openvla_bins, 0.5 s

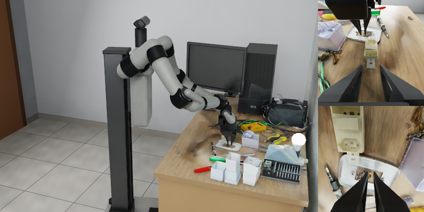R 373 196 1834, 2 90 43, 98 7 -20, 13. L 380 143 1969, -22 76 -61, -97 -9 24, 41. Base. Camera 829, 0 -94 -34

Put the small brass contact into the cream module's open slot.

130 129 128 129 128 127 12 127 130 124 127 129 128 101 128 128 128
